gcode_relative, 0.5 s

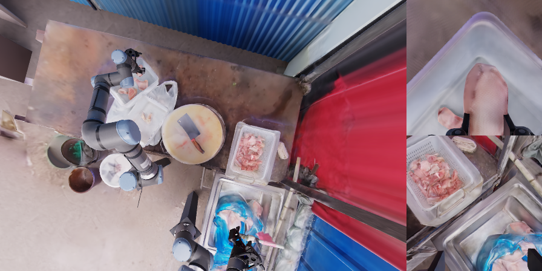R 376 -319 455, 46 1 -89, 0 -100 -1, 87. L 463 827 99, 7 8 -99, 71 -70 0, 37. Camera 507 152 1364, 2 3 -100, 78 -63 -1

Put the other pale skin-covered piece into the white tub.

T1 G91 G1 X0.0 Y0.0 Z0.0 A0.0 B0.0 C0.0 S87.4
T2 G91 G1 X0.4 Y-0.7 Z-24.1 A0.0 B0.0 C0.0 S0.2
